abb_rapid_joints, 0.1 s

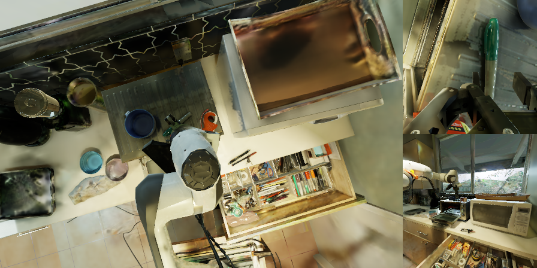R joints 0 32 -2 -59 13 112 55, 804 24 307, 34 18 -92, 80 46 39, 46. Camera 735 -46 917, 5 -1 -100, -17 -98 0
MoveAbsJ [-0.3,32.0,-1.9,-58.9,12.8,111.9,55.5], vmax, fine, tool0;
g_MoveTo 45.5;

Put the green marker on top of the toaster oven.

MoveAbsJ [-0.6,21.5,-2.4,-68.3,13.5,110.2,54.9], vmax, fine, tool0;
g_MoveTo 85.6;
